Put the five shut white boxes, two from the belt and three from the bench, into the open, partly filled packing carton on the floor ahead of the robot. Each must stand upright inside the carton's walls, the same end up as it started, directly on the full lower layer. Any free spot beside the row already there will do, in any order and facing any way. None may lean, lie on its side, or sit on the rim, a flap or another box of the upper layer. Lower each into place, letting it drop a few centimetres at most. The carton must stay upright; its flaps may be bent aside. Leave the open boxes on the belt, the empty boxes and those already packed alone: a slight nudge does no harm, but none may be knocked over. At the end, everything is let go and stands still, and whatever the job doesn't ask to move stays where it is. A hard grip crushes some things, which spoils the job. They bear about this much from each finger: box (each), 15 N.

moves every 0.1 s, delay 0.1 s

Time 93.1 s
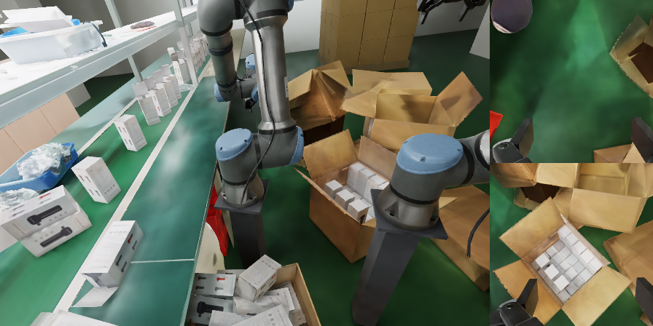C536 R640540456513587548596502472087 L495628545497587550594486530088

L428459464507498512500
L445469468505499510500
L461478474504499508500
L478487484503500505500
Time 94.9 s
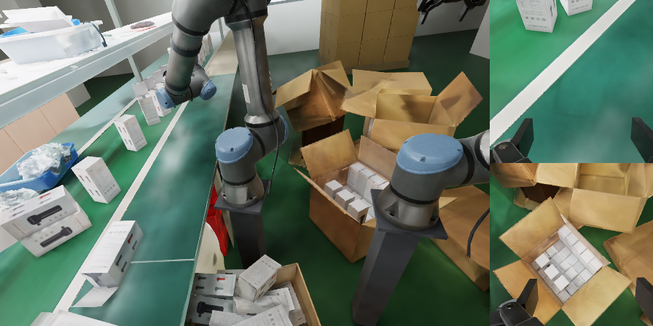C536 R640540456513587548596502472087 L405605530459576551577500564088

L398493464502483502500
L411494458501485502500
L415494452501485502500
L402493440501482502500
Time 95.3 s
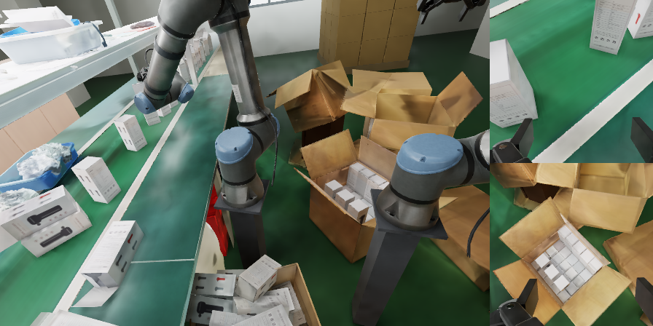C536 R640540456513587548596502472087 L369602515447573542562500578088

L441497460501489501500
L474499482501495501500
L494501496
hold
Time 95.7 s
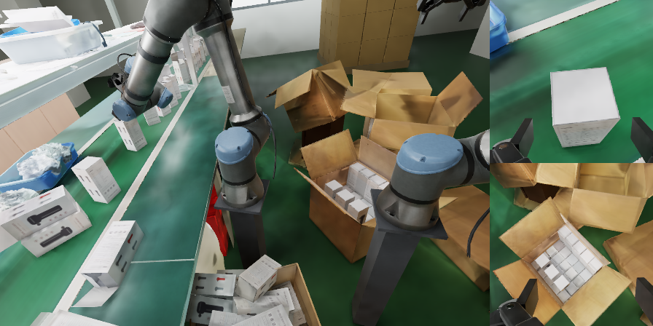C536 R640540456513587548596502472087 L348601502440572536551500586088

hold
hold
L497503504500497499500
L493505508500494499500
L490507512500492499500
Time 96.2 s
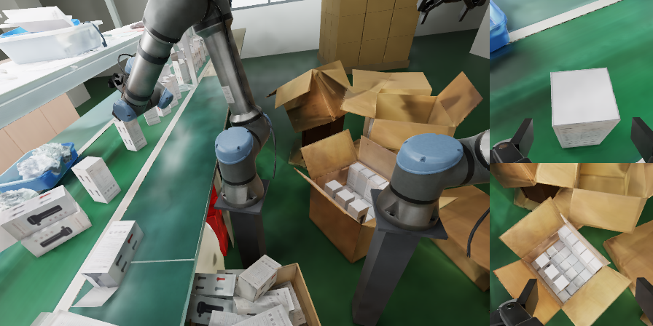C536 R640540456513587548596502472087 L347601502440572534549500587088

L493505508500494500500
L493506506
L493508504
L491510505
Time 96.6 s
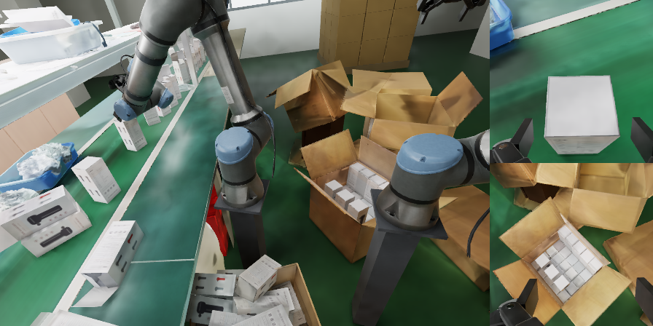C536 R640540456513587548596502472087 L344604505438572530543500590088

L492509505
L492508504
L493507504
L493506503
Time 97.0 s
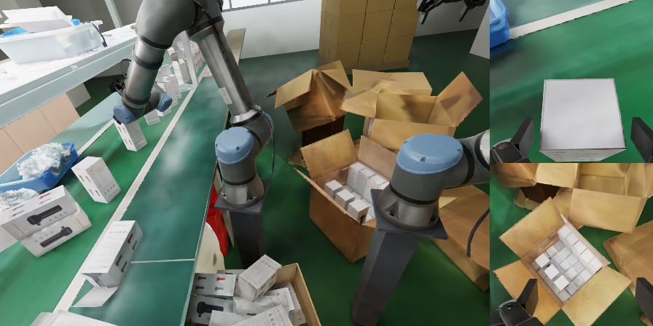C536 R640540456513587548596502472087 L342608507438572530543500590088

L495504502
L497502501500500500493
L498501501500500500493
L496502502500500500493
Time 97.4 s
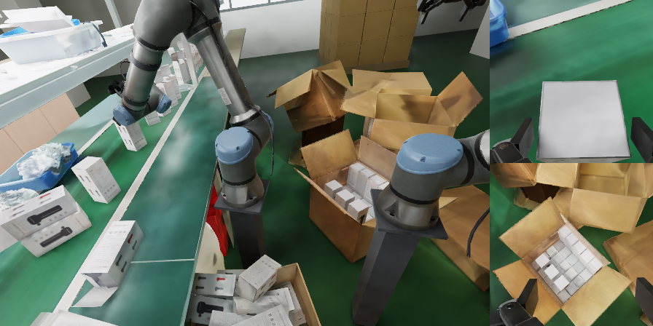C536 R640540456513587548596502472087 L340609507438572530543500590084

L496504502
L495504502
L496504502
L496503502
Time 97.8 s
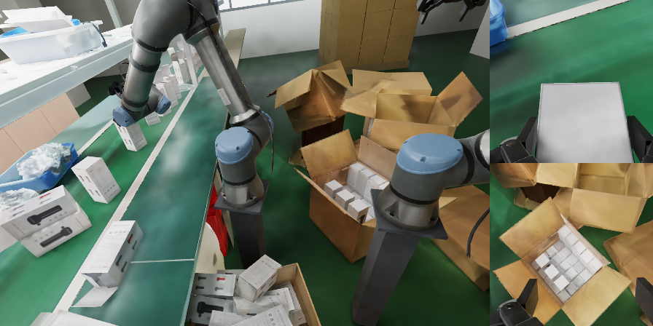C536 R640540456513587548596502472087 L339611508438573530543500590081

L496502502
L497501501
L498500501500500500493
L499500500500500500493
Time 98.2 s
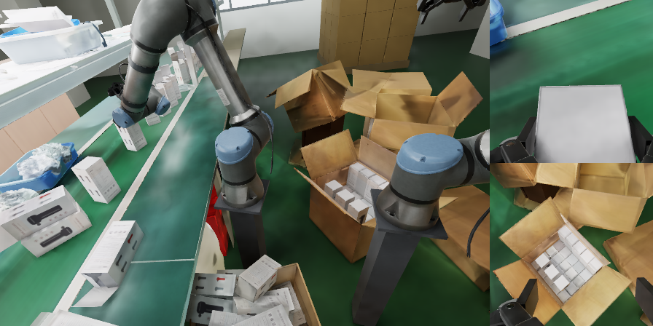C536 R640540456513587548596502472087 L338612508438573530543500590081

L499500500500500500493
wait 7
L500494500
L500488500
L500486500
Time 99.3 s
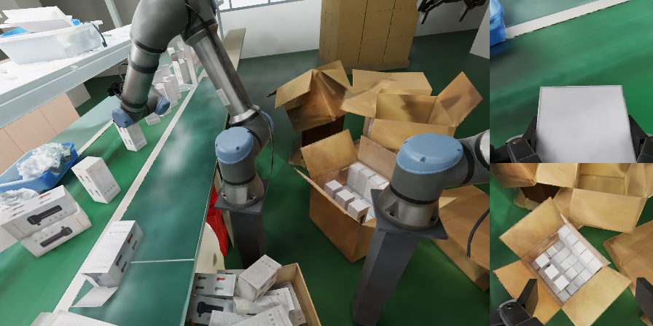C536 R640540456513587548596502472087 L338611508438573530543500590074

L500490500
L500495500
L500497500
L500497500
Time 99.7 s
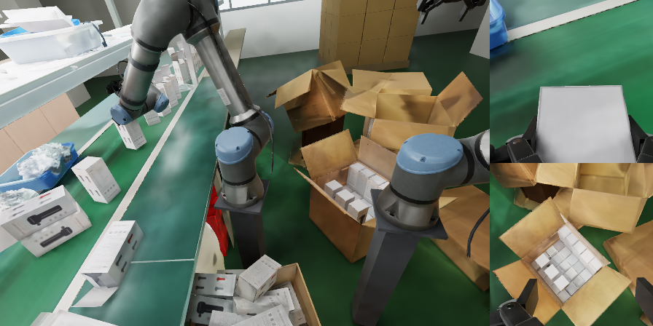C536 R640540456513587548596502472087 L338609508438573530543500590074

L500497500
L500497500
L500498500
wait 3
L500497500502500505500
L499494500504500509500
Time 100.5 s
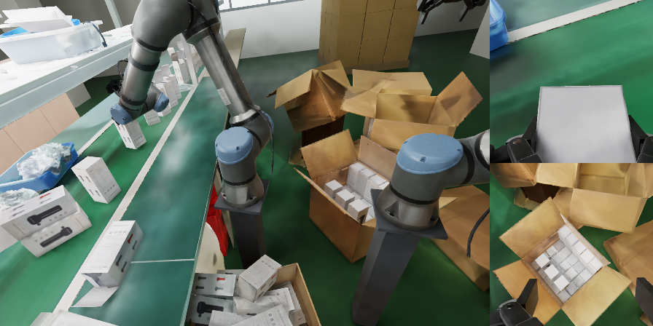C536 R640540456513587548596502472087 L338608508438572530543500590074

L499493501505500511500
L499494501505500511500
L500496501503500507500
L501498500
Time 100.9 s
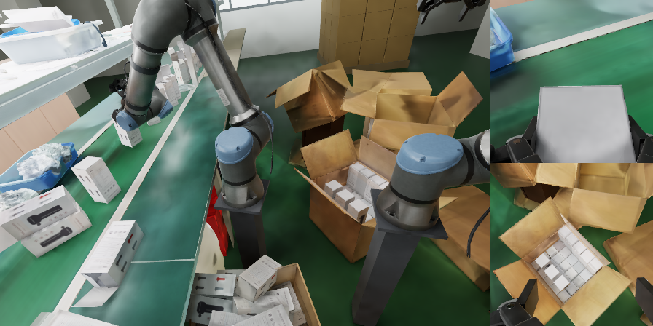C536 R640540456513587548596502472087 L337605508429561534543500590074

hold
hold
hold
hold
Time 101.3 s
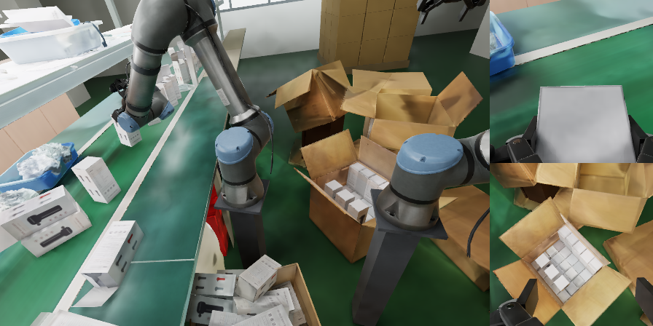C536 R640540456513587548596502472087 L337604508428560534543500590074

L504500510500502499500
L517498535499506497500
L538494570498513495500
L564490601496519494500
L589486619495524493500
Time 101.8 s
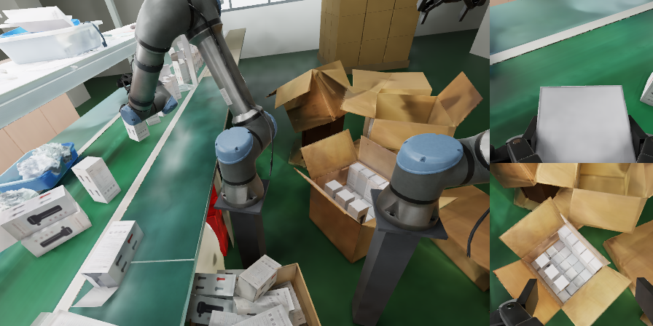C536 R640540456513587548596502472087 L346604524434564540552500585074

L565490580496516496500
L580488580496518495500
L603485586494521495500
L593485576495519495500
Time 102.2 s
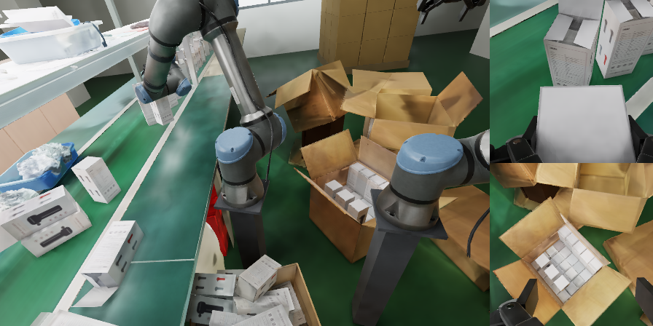C536 R640540456513587548596502472087 L375600558450571550572500570074

L595484562495517496500
L607484556494518496500
L596484551496516497500
L581488533496513498500
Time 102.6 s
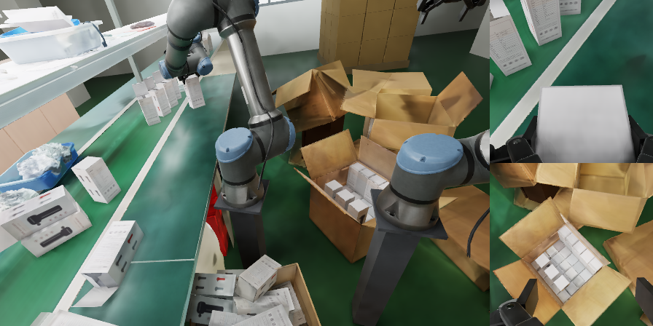C536 R640540456513587548596502472087 L414593584468577555587500550074

L571489524496511498500
L574488524496512498500
L532495509498505499500
L507498502
